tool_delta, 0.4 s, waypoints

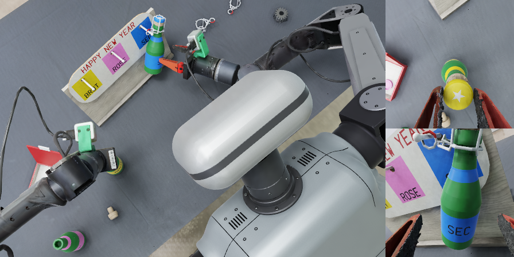R -59 930 436, -89 20 41, 45 51 73, 68. L -230 873 142, -6 94 34, 99 0 17, 27. Camera 1064, 0 97 24, 100 0 0

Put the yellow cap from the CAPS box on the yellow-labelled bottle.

R500500500500500500501 L499500509500501500473
